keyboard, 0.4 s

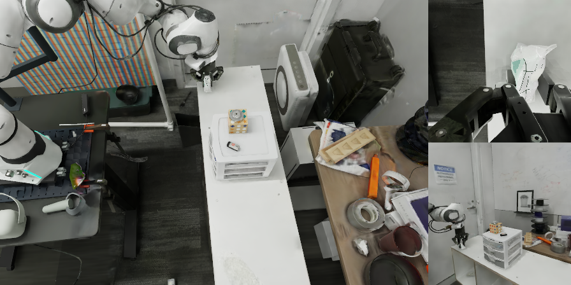R -31 946 764, 0 100 0, 100 0 10, 32. Camera 1263, 0 89 45, 100 0 0

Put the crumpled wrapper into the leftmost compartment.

> a35 r34 s31 k1 q17 l1 x32
